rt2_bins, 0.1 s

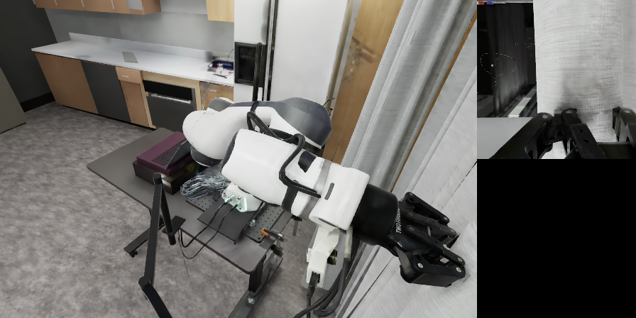R -482 -611 667, 18 -96 -22, 98 18 1, 32. Camera -800 -475 956, 67 47 -58, 57 -82 0

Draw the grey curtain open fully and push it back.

0 138 130 128 128 127 128 255
